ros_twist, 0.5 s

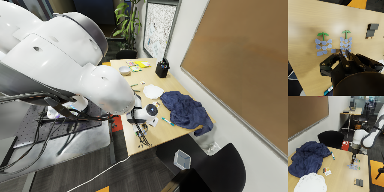R 436 -194 37, 2 28 -96, 8 96 28, 23. Camera 250 -507 754, 33 61 -73, 92 -37 10

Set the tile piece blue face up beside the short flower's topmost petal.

twist: {linear: {x: -0.001, y: 0.001, z: -0.021}, angular: {x: 0.00, y: 0.00, z: 0.00}}
gripper: {position: 0.023}
